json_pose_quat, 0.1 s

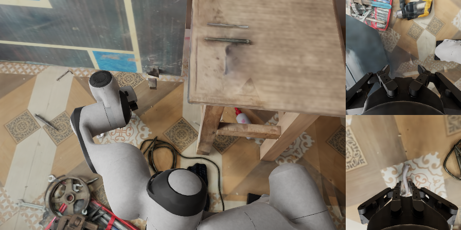R 603 -540 23, -1 0 -100, -60 80 0, 24. L 335 271 327, 4 2 -100, -100 5 -3, 85. Camera 301 -171 1057, 9 -39 -92, -98 -22 0
{"right": {"position": [0.603, -0.540, 0.023], "rotation": [0.004, 0.317, -0.948, -0.001], "gripper": 0.024}, "left": {"position": [0.335, 0.271, 0.327], "rotation": [0.020, -0.689, 0.724, -0.005], "gripper": 0.085}}

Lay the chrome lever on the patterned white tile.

{"right": {"position": [0.604, -0.540, 0.027], "rotation": [0.002, 0.317, -0.948, 0.001], "gripper": 0.000}}
